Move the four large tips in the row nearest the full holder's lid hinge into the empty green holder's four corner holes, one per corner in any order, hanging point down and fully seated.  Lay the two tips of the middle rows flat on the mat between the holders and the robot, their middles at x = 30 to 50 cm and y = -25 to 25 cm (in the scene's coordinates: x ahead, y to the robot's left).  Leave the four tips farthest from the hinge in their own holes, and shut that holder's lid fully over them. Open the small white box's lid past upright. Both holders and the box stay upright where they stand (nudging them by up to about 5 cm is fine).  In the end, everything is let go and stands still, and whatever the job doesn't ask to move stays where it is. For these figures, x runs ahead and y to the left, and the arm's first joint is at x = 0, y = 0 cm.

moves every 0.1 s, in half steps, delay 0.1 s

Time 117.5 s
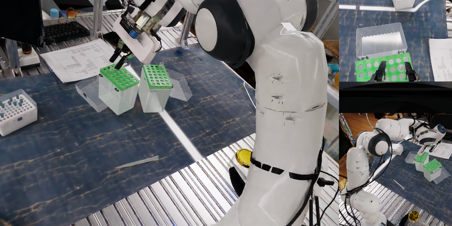C543 R485653453454584470441497580030e549550369

R497504522497500491500
R498500521496500492500
R499498519497500493500
R501496517497500493500
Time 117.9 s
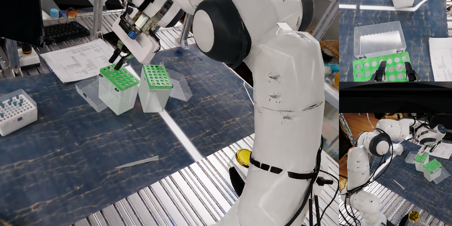C543 R484654454455584469441498580030e548551370

R501498517497500493500
R498496513
R496496509
R497498505
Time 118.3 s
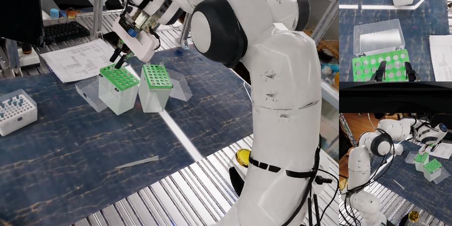C543 R485654456457584468441501581030e547552371

hold
hold
R502498497
R502498497
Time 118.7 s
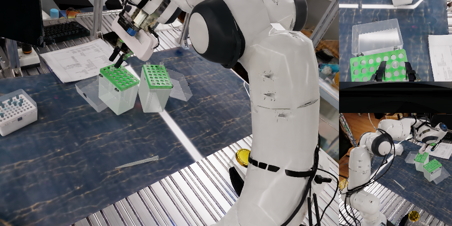C543 R484654457458585468441501581030e547553372

R502498497
R502498497
R502498497
R502498497
R502498497
R502498497
R499504494
R496512495502498501500
R496518495
R498524496
R498530499
R499534502
R498528506
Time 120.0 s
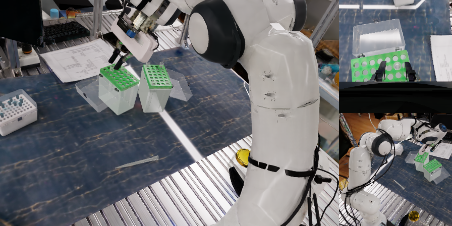C543 R484656455458584467441502580030e547553372

R497522508
R497516508503498502495
R497512508505498503495
R496510509505498503490
